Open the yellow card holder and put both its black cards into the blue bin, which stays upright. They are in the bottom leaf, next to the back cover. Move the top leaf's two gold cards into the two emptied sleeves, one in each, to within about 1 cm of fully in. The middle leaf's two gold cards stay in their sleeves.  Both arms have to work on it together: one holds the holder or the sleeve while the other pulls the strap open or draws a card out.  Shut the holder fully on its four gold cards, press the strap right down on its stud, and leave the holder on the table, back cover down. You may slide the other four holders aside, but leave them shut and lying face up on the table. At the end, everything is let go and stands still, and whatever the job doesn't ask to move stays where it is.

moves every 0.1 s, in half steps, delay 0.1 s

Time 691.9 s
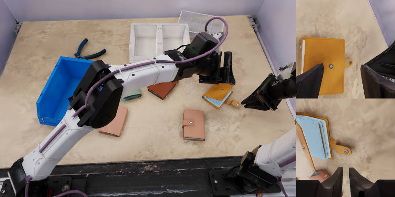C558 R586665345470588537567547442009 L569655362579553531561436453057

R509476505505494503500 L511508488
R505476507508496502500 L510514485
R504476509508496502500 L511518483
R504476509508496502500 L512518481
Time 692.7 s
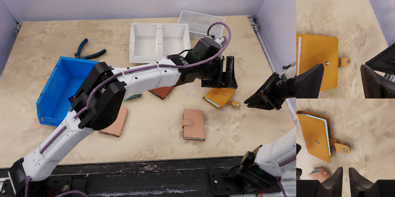C558 R588663345468587538568549444009 L571657359579553531561436453057

R500494500 L504506497
R500496500 L504506497
L505506496
R502496501 L505506496
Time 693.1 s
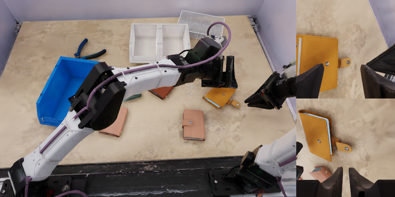C558 R588662345468587538568549445009 L571656359579552532561436453057

L502506496
L501506498
L499506502
L499506502
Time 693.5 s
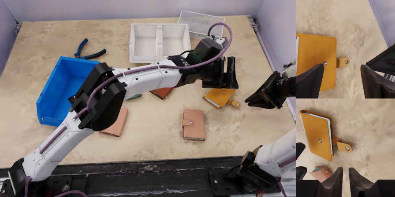C558 R588661345468587539568549445009 L571656359579552532561436453057

L499506502
L499506502
L499506502
L499506502
L499506502
L499504502
L499506502
L499506502
L499506502
L499506502
L499504502
L500504500
L500504500
R498510504500500500511 L487512500500500500486
R494520508500500500511 L473520500500500500486
R492528512500500500518 L459528497500500500477
R487536512499500502511 L454508501501500498486
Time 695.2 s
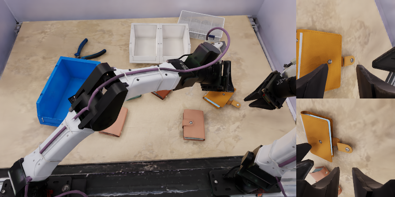C558 R588661346469586540568549446021 L569662358578554531562436454041

R486542506496500503507 L459484506505500496479
R483546498494502504500 L462486503505502496487
R486542497494502504500 L470490498505502496483
R487540495494502504500 L477492493505504496491
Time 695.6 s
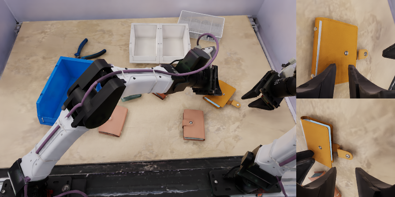C558 R588664348469586541568550447030 L563666358578554532563436456017

R488542496494500504500 L482498491504504497485
R488544494494500504500 L486500488503504499491
R485542494494500504500 L488502489
R482540495494500504500 L489504490
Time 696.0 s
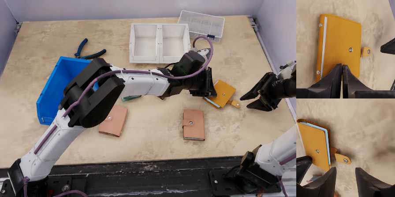C558 R588667348469586541568550446030 L562667357579552533562435455000

R478534500495500502500 L489508490
R473530504495500502500 L489512490
R468526506494500504500 L489512490
R469524509492502503500 L489512490500504504500
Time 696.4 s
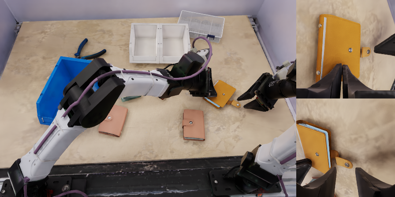C558 R586669350469586541569550447030 L562667357579551534561435454000

R469518509492502503500 L489510490499504506500
R469512509492504503500 L489510490499504506500
R470502510493504501500 L488512489499504506500
R474494511495504502500 L488512489499504506500
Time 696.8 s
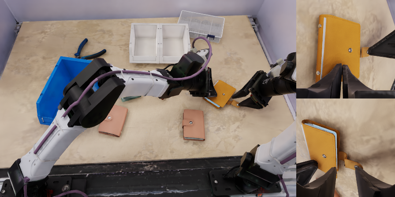C558 R582669352468586540569550447030 L562667357580550534561435454000

R477486515 L488512489497504505500
R479476519 L489512490497504505500
R480470521 L489512490496502507500
R477470519 L491512491496502507500
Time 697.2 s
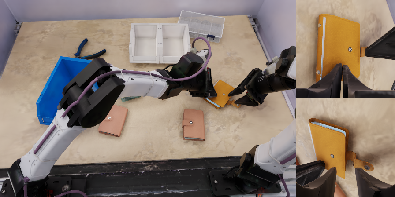C558 R578667354467586539568550446030 L562667357580550534560435453000

R483480511 L490512493495502506500
R481486511 L492512494495500504500
R484490510 L494510495
R482490513 L495510497
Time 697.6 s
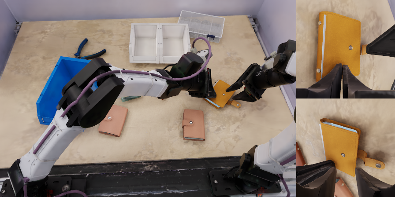C558 R576664356467586539568550446030 L561667357580551533560436453000

R487492512 L496510498
R487496512 L496510498
R487498512 L496510498
R484500514 L496510498
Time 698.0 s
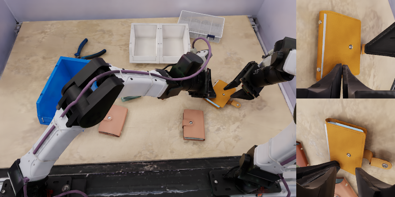C558 R574663357467586539567550446030 L561667356580551532560436453000

R483502516 L496510498
R490502515 L496508498
R494502515 L498508499
R499502515 L498508499
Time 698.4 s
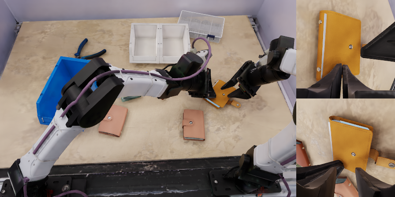C558 R571663357467587538567550445030 L561667356580551532560435453000

R500502513 L498506499
R500502513 L500506500
R500504513 L500506500
R499504511 L500506500
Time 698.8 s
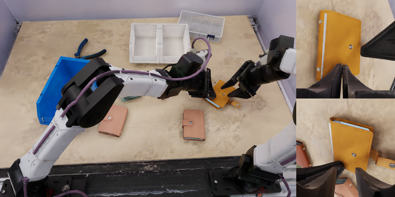C558 R571663358468587538567550445030 L561667356580551532560435453000

R501504507 L500504500
R501506503 L500506500
R500506500 L500506500
L500506500
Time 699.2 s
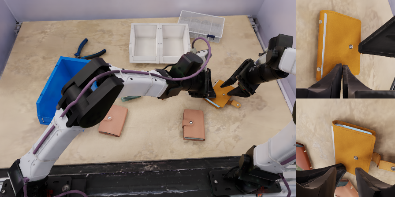C558 R571663359469586539567549445030 L561667356580551532560435453000

L500506500
L499506502
L500504500
L500504500
L500504500
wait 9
R522500480
R543500464
R560504445
R566506433
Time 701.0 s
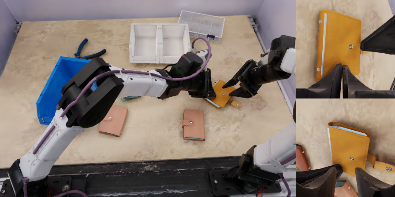C558 R573663359469587539567549445030 L561667356580551532560435453000

R552516430499494502500
R536524433499490502500
R517528446501488503500
R505530460500488504500
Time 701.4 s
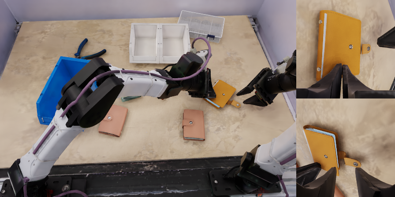C558 R586666351472587540566548442030 L561667356580551532560435453000

R492532471500490504500
R490534479500492504500
R489534483500496504500
R488530487502496505500
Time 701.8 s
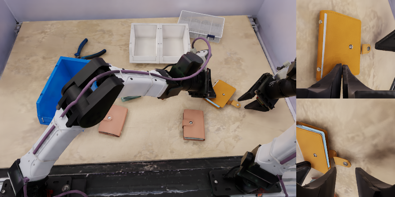C558 R587669349471588539568547444030 L561667356580551532560435454000

R488522494502498505500
R485516494502498505500
R479510498500498504500
R474508498499498506500
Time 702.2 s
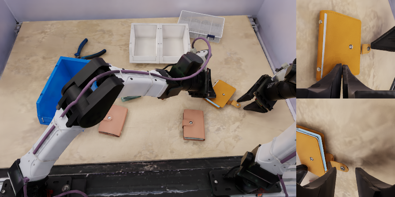C558 R587671349471587540568548445030 L561667356580551532561435454000

R474508493498498508500
R476508494496500507500
R478508495496502507500
R478508495496502507500
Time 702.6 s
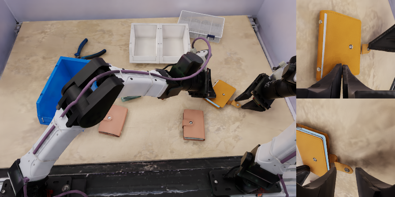C558 R585671350471587540569548446030 L561667356580551532561435454000

R479508498497502505500
R473508500499502506500
R472508502499500506500
R473506500500500509500
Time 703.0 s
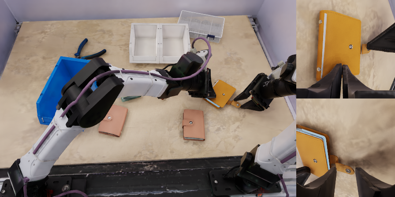C558 R584672351472588539570546445030 L561667356580551532561435454000

R474504498499500511500
R475504496501500512500
R475504496501500512500
R475504496501500512500
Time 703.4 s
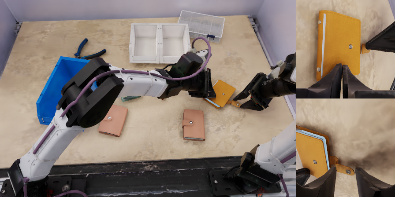C558 R584672351473588539570546445030 L561667356580551532561435454000

R478502495499500511500
R478500495499498511500
R480498494499498511500
R480498494500498509500
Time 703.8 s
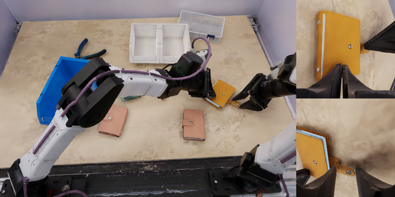C558 R584672351473588539569546444030 L561667357580551532561435454000

R480498494500498509500
R479496496500498509509
R479490498500498509509
R479488501498498508515
R487486500500498504509
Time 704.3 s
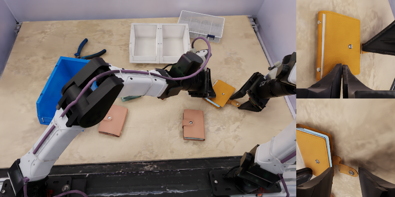C558 R582672352471587539568548445040 L561667357579551532561435454000

R488484501498500504512
R496484503498500499506
R505482503
R512480506500504491500
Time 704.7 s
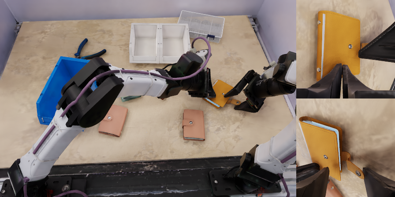C558 R577671352465585538566552446053 L561667357579551532561435454000

R517476511501504489500
R520472515502504487500
R519466519505504487500
R520464522505504487500
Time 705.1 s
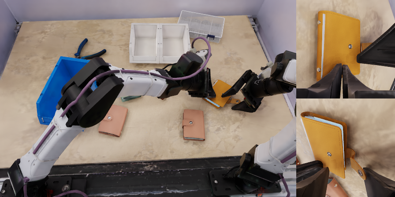C558 R574670351463585536565552445053 L561667357579551532561435454000

R520466522506504485500
R519466523506504485500
R519470521506504485500
R518472523504504484500
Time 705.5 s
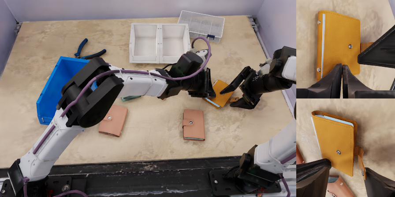C558 R572668353462585536565552445053 L561667357579551532561435454000

R521474520504504484500
R522474523506506485500
R524476523506506483500
R527476523506506483500
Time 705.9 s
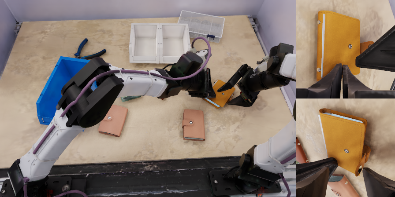C558 R570666354461585535565552445053 L561667357579551532561435454000

R529478522507506481500
R534478522507506481500
R537482519507506481500
R538482517507504481500
